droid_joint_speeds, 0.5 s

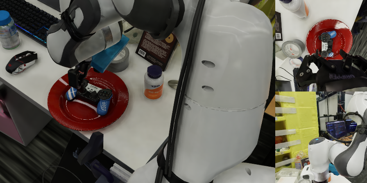R joints 34 22 26 -128 -16 147 -23, 261 481 89, 0 0 -100, -100 -9 0, 88. Camera -229 -17 875, 53 35 -77, 56 -83 1

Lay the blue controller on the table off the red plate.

[0.09, 0.19, -0.12, 0.04, -0.13, 0.14, 0.08, 0.00]
